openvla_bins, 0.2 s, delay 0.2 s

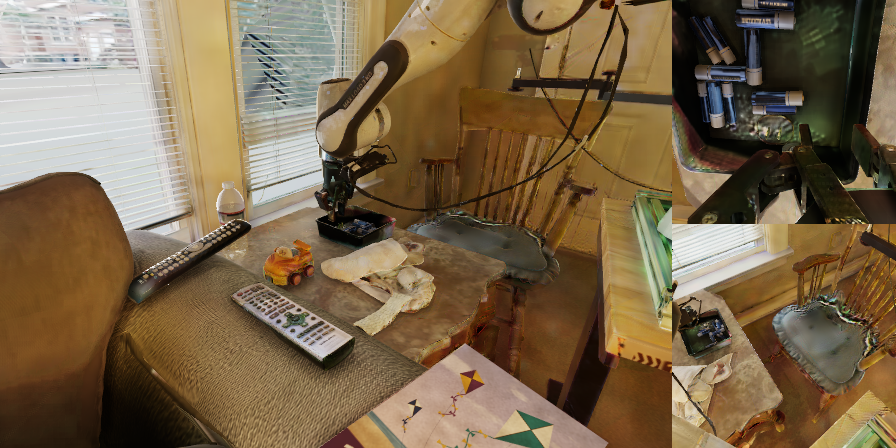R 2 -27 1011, 1 84 54, -67 41 -62, 36. Camera 460, 1 -92 -40

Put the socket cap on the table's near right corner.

130 125 135 128 125 133 104
